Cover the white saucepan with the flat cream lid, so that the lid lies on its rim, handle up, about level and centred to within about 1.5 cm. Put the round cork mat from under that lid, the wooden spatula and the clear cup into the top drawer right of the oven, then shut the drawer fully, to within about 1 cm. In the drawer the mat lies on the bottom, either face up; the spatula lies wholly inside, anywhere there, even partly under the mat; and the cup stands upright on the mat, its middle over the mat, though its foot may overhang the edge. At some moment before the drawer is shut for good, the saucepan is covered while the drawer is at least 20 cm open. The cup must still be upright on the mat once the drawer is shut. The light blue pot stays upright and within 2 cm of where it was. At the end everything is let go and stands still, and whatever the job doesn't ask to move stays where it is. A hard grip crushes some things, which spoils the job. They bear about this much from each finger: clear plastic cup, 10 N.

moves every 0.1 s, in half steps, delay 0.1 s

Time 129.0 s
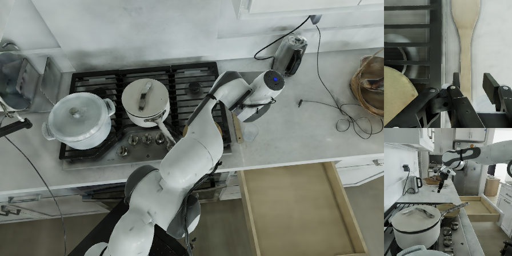C563 R552731391490595531599507509034e480665281

R492538506494496500500
R494526506
R498512504
hold
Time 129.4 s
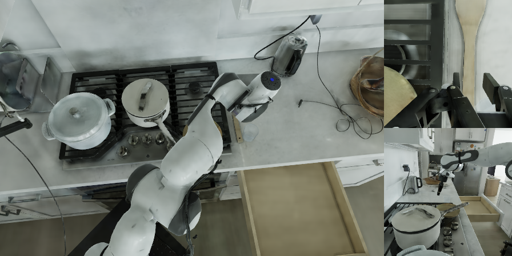C563 R551737392490596528599508510034e480667283

R502492500
R502492500
R502496498
hold
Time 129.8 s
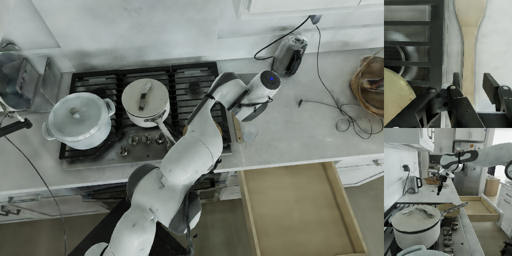C563 R551736393490596528599507511034e480667283

R500500496
R500500496
R500500496
hold
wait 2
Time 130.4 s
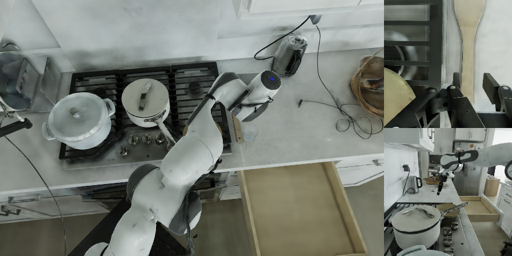C563 R552736392490595528599507510034e480668283

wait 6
R500530498488500500500
R502560498474502497500
R504564502474502497500
R509576514478502495500
R515576519484502495500
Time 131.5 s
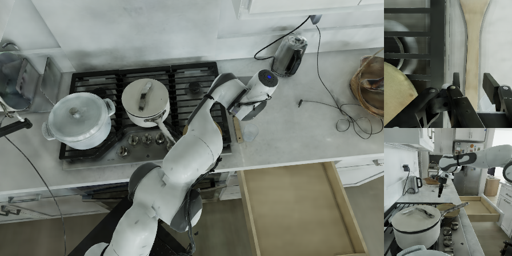C563 R550742390490598519599509510034e481670285

R517562517488500496500
R518554513492500496500
R516546513496500494500
R514540511498500494500
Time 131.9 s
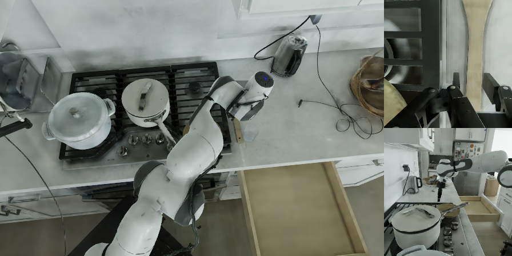C563 R550752391489598514599510509034e483676289

R514534513498500494500
R514530513500500494500
R514530513500500492500
R515526515502500492500
